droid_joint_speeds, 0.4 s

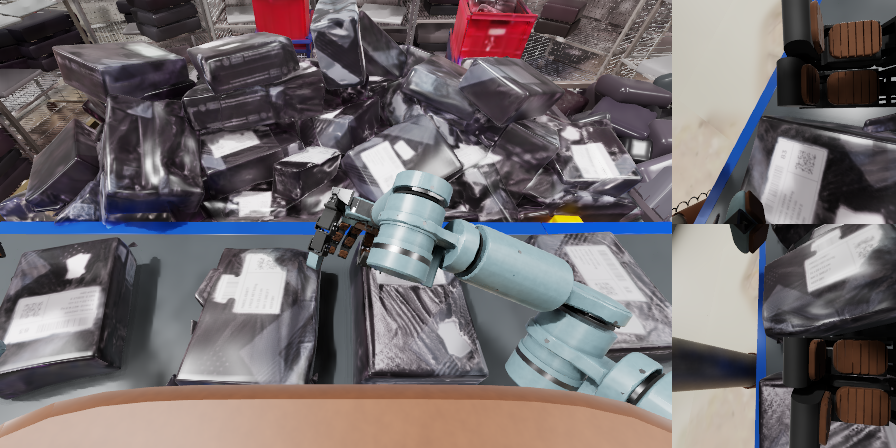R joints 156 -115 25 65 23 -94 -90, 394 10 238, -71 49 -50, -42 27 87, 143, tips -79 -43 124, -124 -202 94, -99 -215 89, -14 -82 62, 5 -92 53. L joints -118 -66 -149 107 -6 -103 -138, 373 659 242, -66 -27 -70, 35 71 -60, 145, tips -81 47 121, -117 208 89, -92 222 83, -12 83 62, 8 92 53. Torso joints 354. Base. Head 0 49. Camera 60 2 723, 66 0 -75, 0 -100 0

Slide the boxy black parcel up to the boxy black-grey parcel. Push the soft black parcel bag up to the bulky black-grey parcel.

[0.00, 0.00, 0.00, 0.00, 0.00, 0.00, 0.00, 0.00, 0.000, 0.000, 0.000, 0.000, 0.000, 0.000, 0.000, 0.000, 0.000, 0.000, 0.000, 0.000, 0.000, 0.000, 0.000, -0.21, -0.06, -0.09, -0.20, 0.71, 0.13, -0.18, 0.01, 0.000, 0.000, 0.000, 0.000, 0.000, 0.000, 0.000, 0.000, 0.000, 0.000, 0.000, 0.000, 0.000, 0.000, 0.000, 0.000, 0.000, 0.000, 0.000, 0.00, 0.00]
